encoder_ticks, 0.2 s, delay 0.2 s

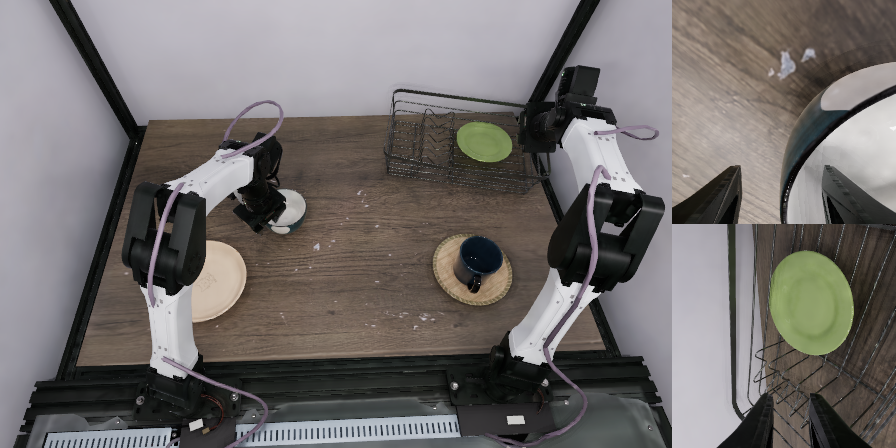R joints -16 109 98 -37 -10 79, 504 -424 205, 68 -2 -73, -73 2 -68, 17. L joints -19 117 89 -60 2 -65, 368 165 52, 4 -4 -100, 71 -71 6, 40. Camera -152 34 860, 54 -3 -84, -5 -100 1
1861,3287,3159,1628,1930,2945,17,1826,3374,3061,1368,2074,1310,40

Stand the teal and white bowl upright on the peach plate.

1862,3288,3157,1623,1929,2948,18,1826,3374,3061,1368,2074,1310,40
